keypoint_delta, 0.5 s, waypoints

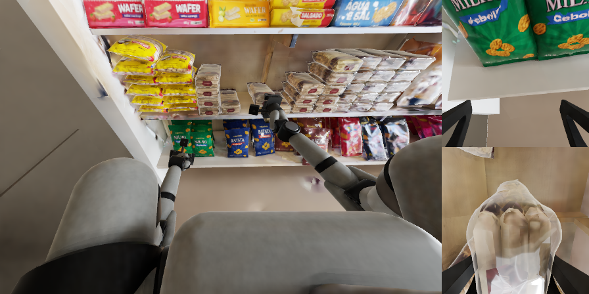R 223 309 634, -13 1 99, 0 -100 1, 50. L -232 621 527, -15 66 73, 97 24 -2, 89. Base. Camera 415, 0 72 70, 100 0 0

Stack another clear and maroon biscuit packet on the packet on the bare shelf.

R382504512502496501501508501 L500500500500501500500500500
